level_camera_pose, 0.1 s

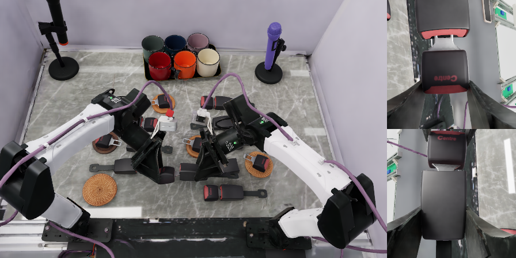R 57 741 294, -86 39 -33, 1 66 75, 49. L -43 753 289, 76 41 -50, -8 -70 -71, 51. Camera 963, 5 87 49, 100 -6 0
R514685324414539467501566575049 L489688322576541450492430429051

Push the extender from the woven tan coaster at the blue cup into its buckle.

R508694326416547473501551586005 L482697325576553461495446416009
